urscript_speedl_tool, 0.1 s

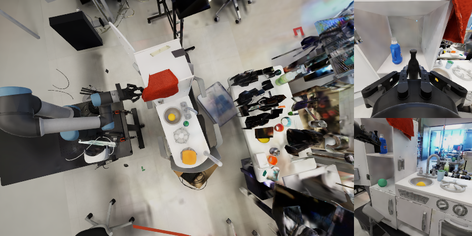R -243 888 284, 87 37 32, 34 0 -94, 29. Camera 1200, 0 99 11, 100 0 0

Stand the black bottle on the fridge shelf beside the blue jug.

speedl(in_tool([0.054, -0.001, 0.169, 0.00, 0.00, 0.00]), a=5)
rq_move(254)
